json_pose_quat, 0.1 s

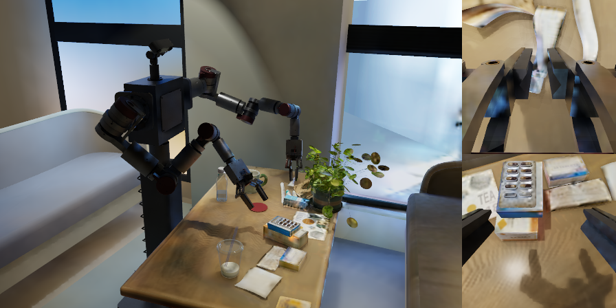R 551 -284 140, 67 -24 -70, -34 -94 -1, 81. L 580 262 36, 10 -34 -93, -99 -10 -7, 15. Camera 936 -1680 880, -32 88 -34, 94 34 0
{"right": {"position": [0.551, -0.284, 0.140], "rotation": [0.063, 0.909, -0.163, 0.380], "gripper": 0.081}, "left": {"position": [0.580, 0.262, 0.036], "rotation": [0.093, 0.725, -0.665, 0.156], "gripper": 0.015}}

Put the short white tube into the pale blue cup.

{"right": {"position": [0.551, -0.284, 0.138], "rotation": [0.064, 0.909, -0.163, 0.379], "gripper": 0.082}, "left": {"position": [0.573, 0.269, 0.067], "rotation": [0.059, 0.662, -0.724, 0.186], "gripper": 0.006}}
